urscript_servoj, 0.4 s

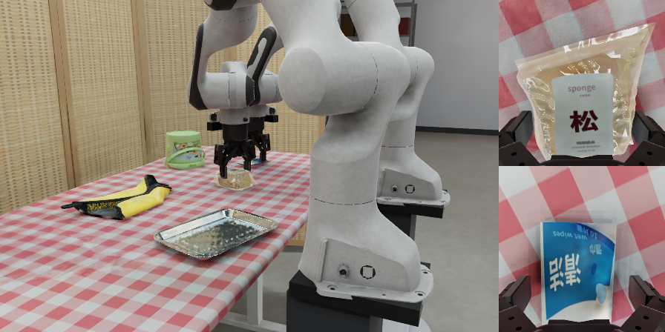R joints -21 29 -2 -125 2 154 43, 509 -468 24, 0 0 -100, -92 39 0, 85. L joints -23 41 -24 -105 25 139 -85, 444 -204 38, -1 2 -100, -36 -93 -1, 85. Camera -181 968 385, 43 -87 -24, -90 -44 -1
servoj([-0.3704, 0.5072, -0.0340, -2.1839, 0.0369, 2.6855, 0.7525]) # right
rq_move(1) # right
servoj([-0.3988, 0.7158, -0.4232, -1.8302, 0.4334, 2.4257, -1.4841]) # left
rq_move(0) # left

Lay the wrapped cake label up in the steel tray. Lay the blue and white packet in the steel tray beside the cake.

servoj([-0.3655, 0.5291, -0.0358, -2.1722, 0.0405, 2.6988, 0.7657]) # right
servoj([-0.4117, 0.7327, -0.4137, -1.8172, 0.4358, 2.4515, -1.5055]) # left
rq_move(1) # left
